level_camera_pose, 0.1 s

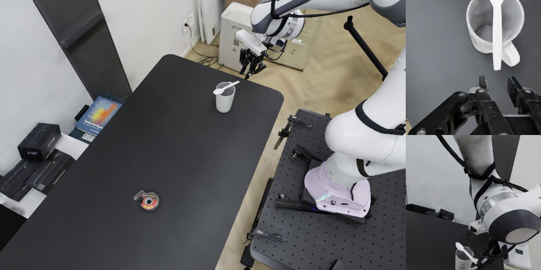R 183 785 779, -31 92 -22, -59 0 81, 31. Camera 944, 0 86 51, 100 0 0
R546696445469592478441500581031

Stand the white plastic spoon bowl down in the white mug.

R544697445467592476441500581030
